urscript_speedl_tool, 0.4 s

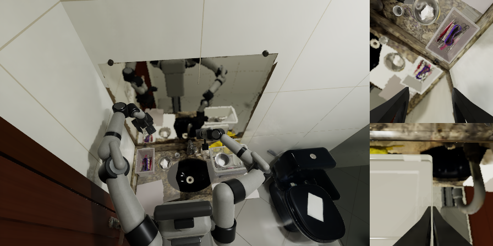R 107 955 654, -6 80 60, -99 0 -11, 2. L -242 765 553, 0 100 0, -77 0 -64, 48. Camera 1182, -1 79 62, 100 2 0

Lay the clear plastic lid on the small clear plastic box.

speedl(in_tool([-0.065, 0.073, -0.201, -0.04, 0.27, 0.45]), a=5) # right
rq_move(255) # right
speedl(in_tool([0.000, 0.000, 0.000, 0.00, 0.00, 0.00]), a=5) # left
rq_move(118) # left
